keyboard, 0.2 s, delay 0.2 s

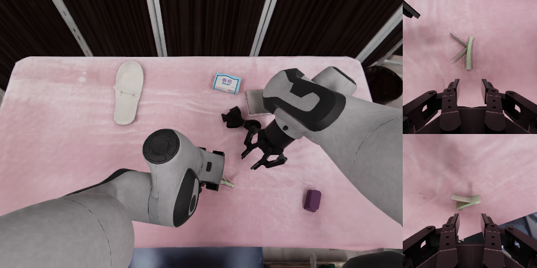R 155 729 216, -48 81 -34, 65 7 -76, 33. L 13 748 171, 24 97 6, -20 11 -97, 33. Camera 849, 1 93 38, 100 -1 0

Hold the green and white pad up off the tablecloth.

R> d1 r1 L> a1 r1
